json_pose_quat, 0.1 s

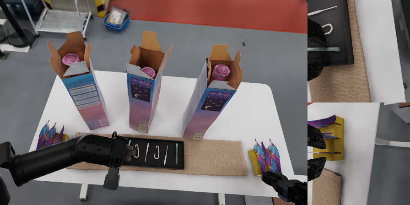R 334 -518 62, 57 5 -82, -9 100 0, 18. L 432 73 32, 31 -6 -95, 21 98 0, 25. Camera 156 2 937, 50 -5 -86, -1 -100 5
{"right": {"position": [0.334, -0.518, 0.062], "rotation": [0.301, -0.041, 0.953, 0.012], "gripper": 0.018}, "left": {"position": [0.432, 0.073, 0.032], "rotation": [0.158, 0.102, 0.982, -0.015], "gripper": 0.025}}

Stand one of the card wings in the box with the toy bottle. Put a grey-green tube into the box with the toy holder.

{"right": {"position": [0.332, -0.518, 0.057], "rotation": [0.297, -0.041, 0.954, 0.013], "gripper": 0.000}, "left": {"position": [0.431, 0.072, 0.031], "rotation": [0.154, 0.102, 0.983, -0.016], "gripper": 0.000}}
